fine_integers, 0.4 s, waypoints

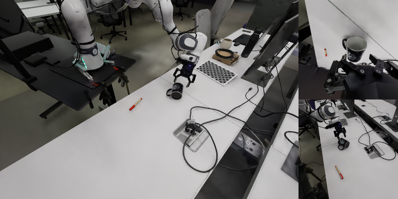R 605 182 82, -7 -56 -83, 95 23 -23, 87. Camera 741 -531 681, -32 60 -73, 88 48 0
60468,18198,8186,16320,22242,-7371,8687

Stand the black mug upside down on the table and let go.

60632,17002,8903,20077,25913,-3045,8720
